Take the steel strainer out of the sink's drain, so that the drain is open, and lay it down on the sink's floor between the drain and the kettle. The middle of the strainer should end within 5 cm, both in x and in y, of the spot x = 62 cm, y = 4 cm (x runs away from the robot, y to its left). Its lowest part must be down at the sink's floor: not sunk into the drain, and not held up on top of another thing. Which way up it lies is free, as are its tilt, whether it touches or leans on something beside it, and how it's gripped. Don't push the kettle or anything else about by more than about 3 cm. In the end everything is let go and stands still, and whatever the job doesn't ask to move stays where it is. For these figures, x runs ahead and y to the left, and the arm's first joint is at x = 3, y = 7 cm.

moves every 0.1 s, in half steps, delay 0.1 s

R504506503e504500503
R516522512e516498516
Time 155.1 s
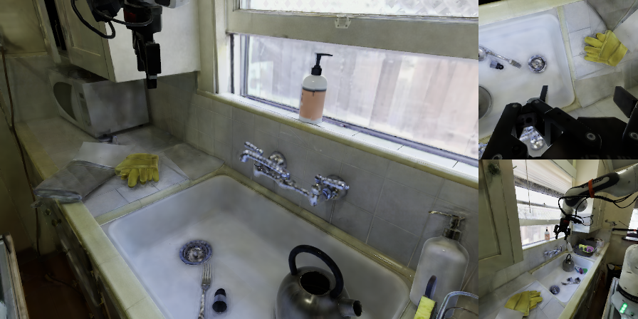C528 R446540420486597520455475586088e374463322

R536548526500498498500e533496534
R558582541499496496500e556496557
R576620553497492494500e579500580
R588656559495490495500e602506602
R599688562495488493500e620518615
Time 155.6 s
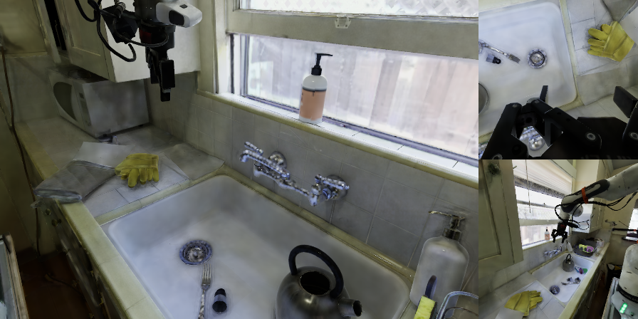C528 R456558427488597520453476585088e384464331

R603714559495486493500e636534625
R600734553495484493500e646552630
R589750547497482492500e654574629
R576762538497482494500e658594624
R558770529499482494500e656614615
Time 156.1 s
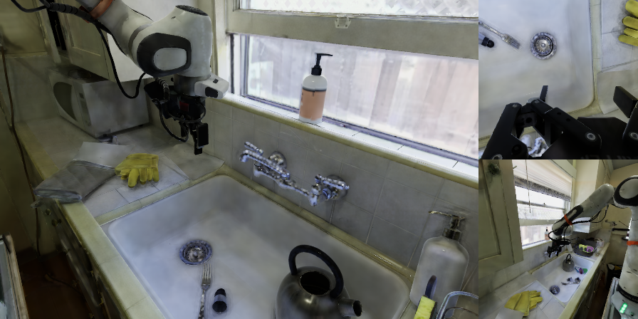C528 R469598434491598517446480582088e405472350

R541772519501482496500e651630603
R521766509503482496500e641644590
R504754499504482497500e629652574
R489734491506484497500e613652558
R478710489506486497500e597646544
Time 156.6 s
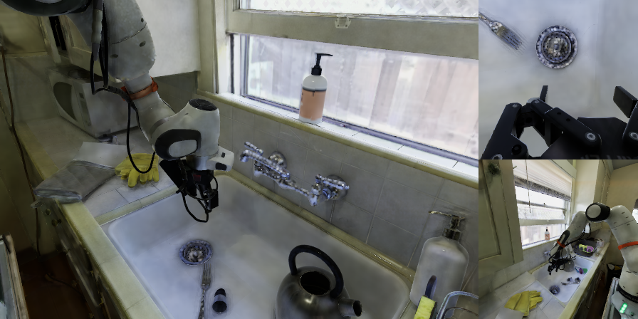C528 R468652431492598516437482576088e429496367

R474680487508488497500e579634530
R474648489508490497500e561618520
R479610493508492497500e546594510
R490570499506496499500e531564502
R501534508e520536497
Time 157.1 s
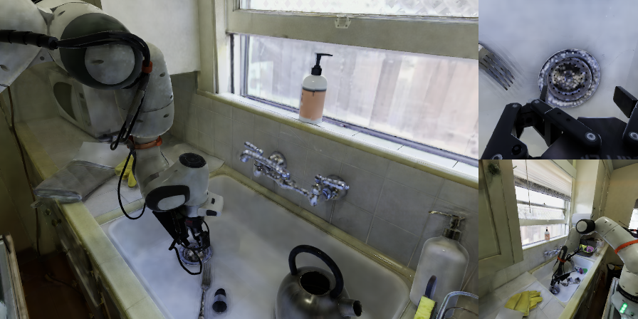C528 R461677426492598517434481573088e439514372

R510510513
R514496512
R511494511
R509496507
R504498503
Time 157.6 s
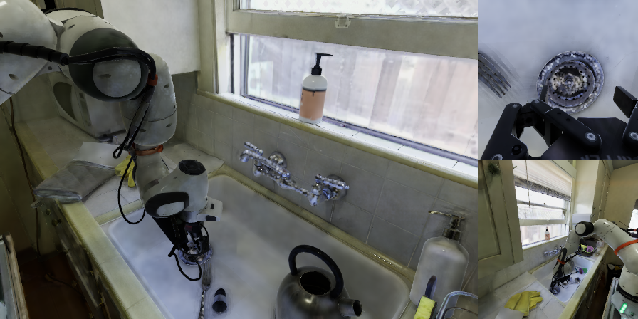C528 R463678428492598519434481573088e440517372

hold
hold
hold
hold
hold
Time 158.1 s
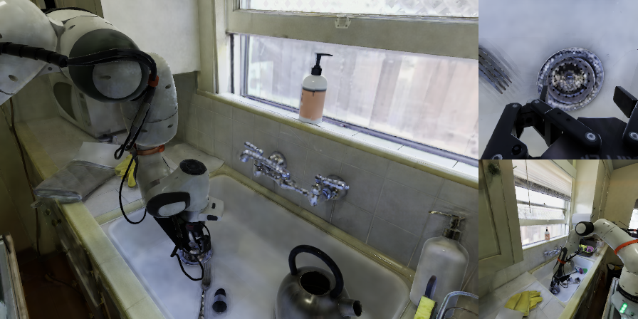C528 R463677428492598519434480572088e441517372

hold
hold
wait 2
R506520497504500499460
R509536495508500497460
R511544494510500497460
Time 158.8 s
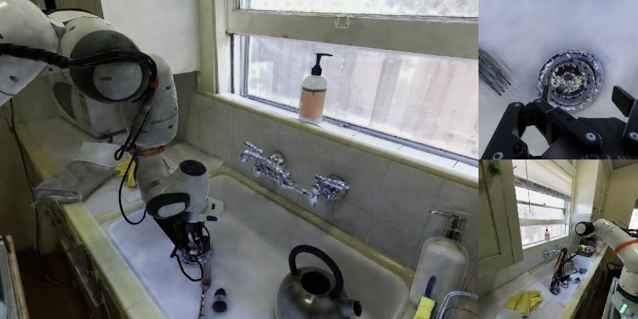C528 R463679428492598520433480572074e442519371

R510548499508500497460
R507544505506502499465
R506536511504502499475
R504528516502500498485
R504522516
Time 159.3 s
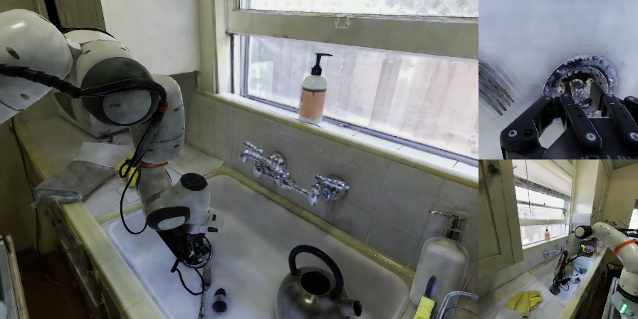C528 R463687427491597523434477571028e446526370

R504522512
R502522512
R501522510
R501518510
R501512508
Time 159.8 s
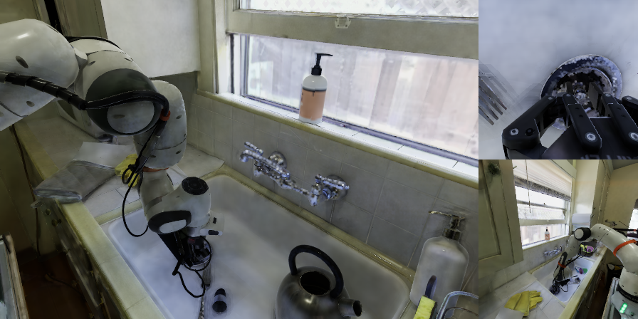C528 R463689428491597523434477571028e446529370

R503508506
R501506504
R501508504
R501508504
R500508502
R502508500
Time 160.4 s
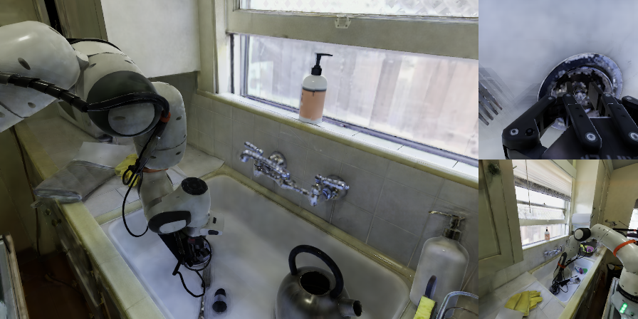C528 R463689429492597523433477571028e446529371

R502508498
R501508496
R501508496
R501508496
R501508496
R501508496
R501508496500502500472
R501508496500502500472
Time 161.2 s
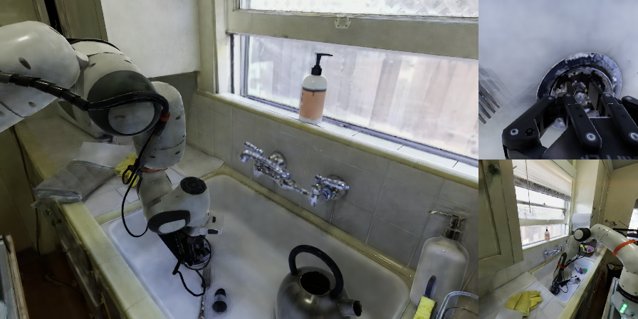C528 R464689430493597524433478571019e445529371

R499508496500502500476
R499504492498502502486
R499504492498502502486
R499504492498502502486
R499504492
R499504492
R499504492
R499504492
R501488490
R502472486
R503442479
R504412471
R516380470503502496490
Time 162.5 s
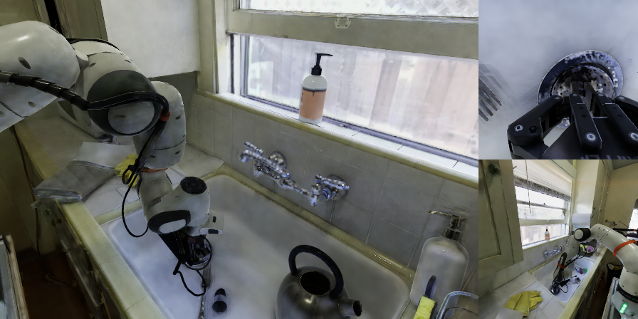C528 R464687429493597523433478571014e445526370

R531356472506500487490
R556366464511500478490
R563386461513496474490
R550416465511494476490
R554444467513492476490
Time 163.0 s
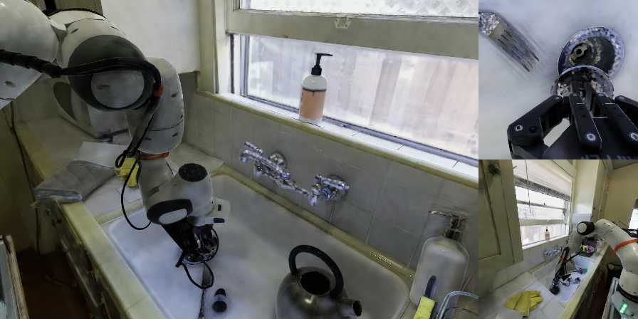C528 R476673424505596528432483571014e446517365

R555460473513492476490
R556468479515492476490
R537474489512494482490
R531482494512494484490
R526484501510494485490
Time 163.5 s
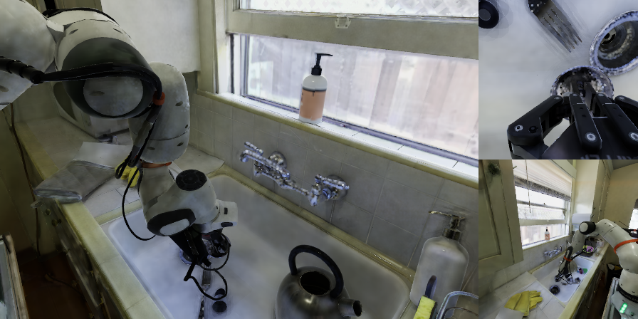C528 R486671418516593533429488569014e450518358

R529486504510494485490
R529486506510494487490
R529486506511494489490
R529484506511494489490
R527484507509496489490
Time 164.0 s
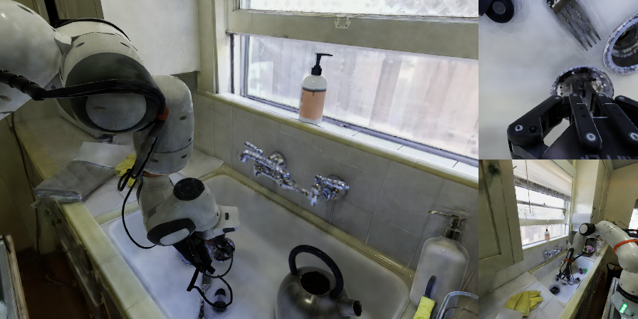C528 R490673417521591535427490568014e452522356

R525482509509496489490
R524482511509496489490
R520480514509496491490
R516478512507496493490
R512478513505496495490
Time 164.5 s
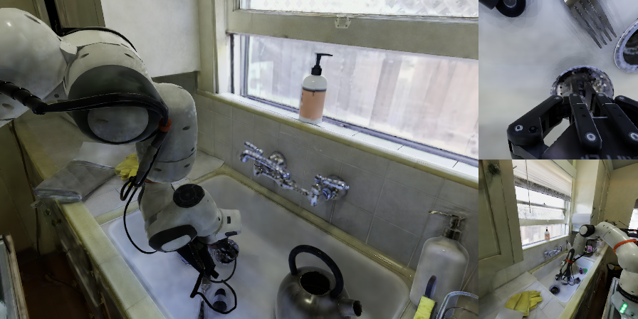C528 R492674416524590537427492568014e453524355

R510478511505496495490
R508478511505496495490
R506478511505496495490
R505480509505496495490
R503484506
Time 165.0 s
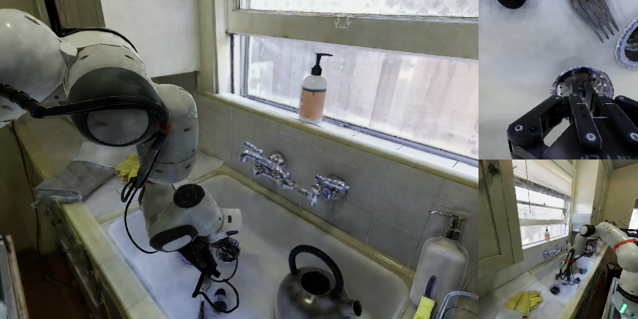C528 R494672418525589539426492566014e454524353

R498490500
R496496499
R494498497
R494498499
R496498499
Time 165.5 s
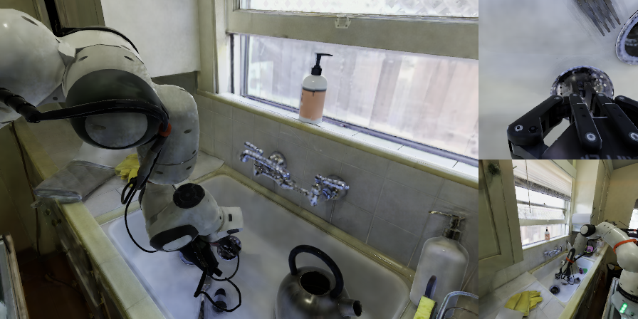C528 R494671418525588540425492566014e454524352

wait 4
R500508498
R500520498
R500522498
R500524500
R504522499498500500516
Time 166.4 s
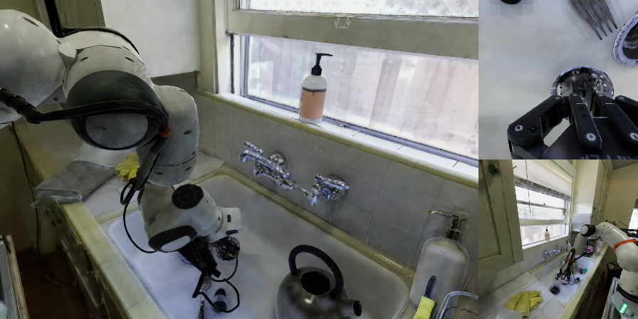C528 R493672417525588540425491566014e454525352

R506518501500500500516
R510516501500500498516
R510514501500500498507
R510514501
R510514501
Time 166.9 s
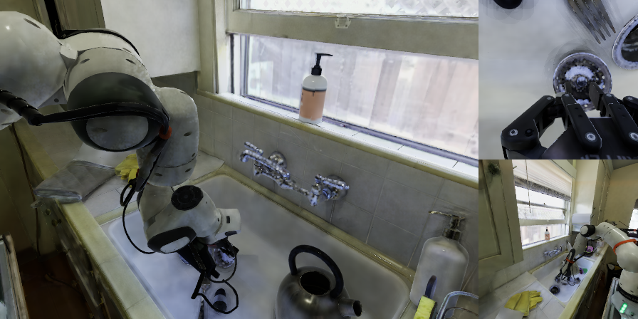C528 R492673417525588540425491566030e454526352

R510514501
R508512501
R504508503
R503504504
hold
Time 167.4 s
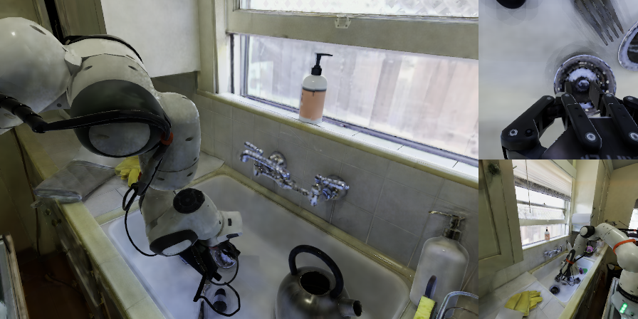C528 R494675417525588540425492566031e455527352

R493476493
R485452482
R473412467498500502510
R463376452498500502510
R459344447499500504527
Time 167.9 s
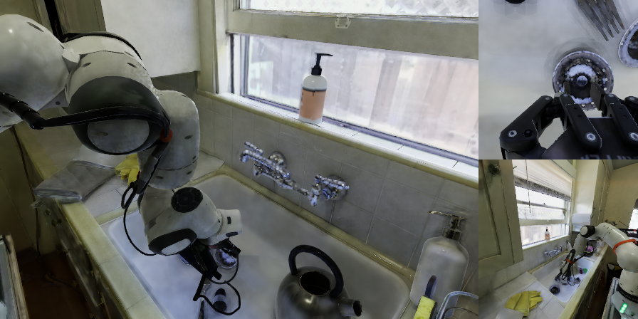C528 R494669416527587540425493566041e453522351

R462370455499502506520
R458364455497502508516
R457406463495502509506
R460436471495500511500
R464464474495502511500
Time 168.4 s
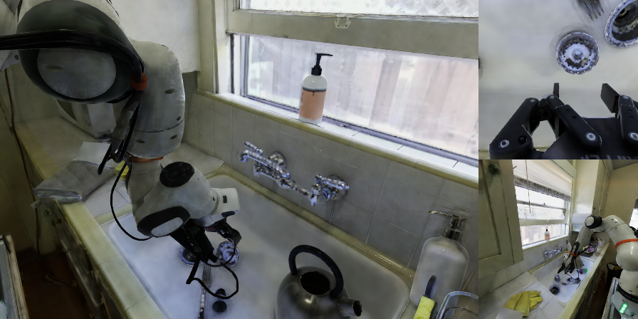C528 R492650412529587541424494565060e449507346

R469480480497502510500
R474486483499502510500
R478486485499502508500
R484484486499502506500
R489486491
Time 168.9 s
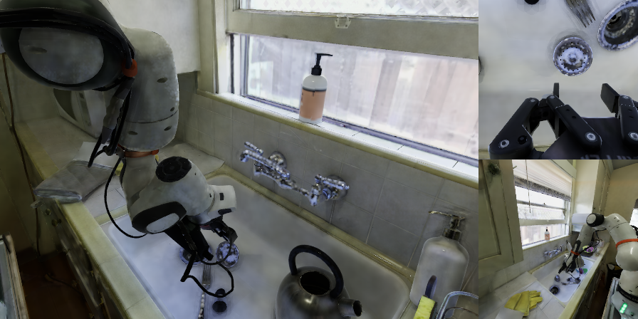C528 R489649410526588540425492566060e447503345

R494488497
R496494501
hold
R502504502
R502506502
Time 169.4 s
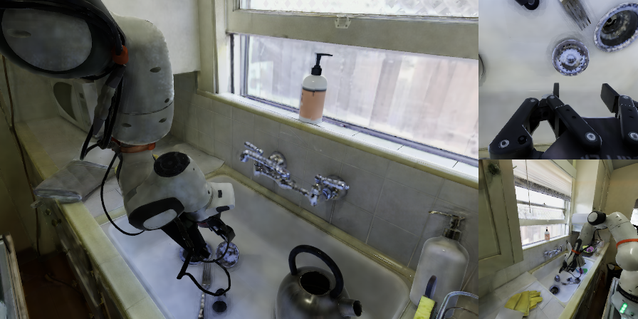C528 R488647409525588539425492566060e446500344

R504506503
R504506503
R504506503
R504506503
R504506503
R504506503
R504506503
R504504503
R504504501
R502504502
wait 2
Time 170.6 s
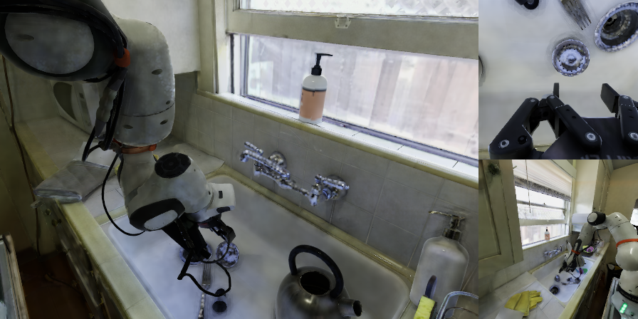C528 R488648410525588540425491566060e446501344

hold
hold
hold
hold
hold
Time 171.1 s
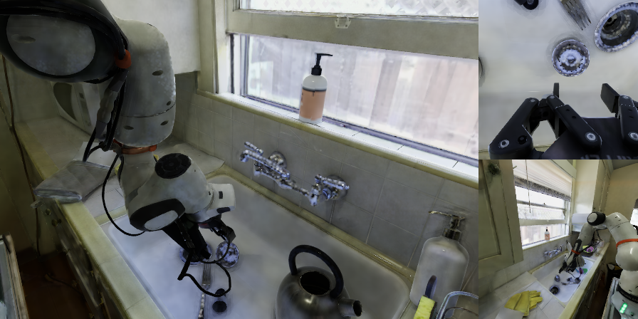C528 R488648410525588540425491566060e446501344

done
